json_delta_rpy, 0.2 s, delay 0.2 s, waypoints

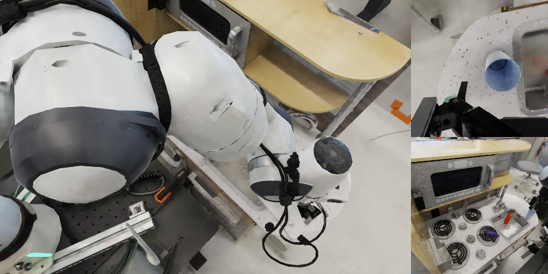R 529 -347 98, 0 0 -100, 13 99 0, 88. Camera 236 -338 899, 29 32 -90, 74 -68 0

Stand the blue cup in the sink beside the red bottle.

{"arm": {"position": {"x": -0.9, "y": 3.2, "z": -37.3}, "rotation": {"roll": 0.6, "pitch": 0.8, "yaw": -0.3}}}
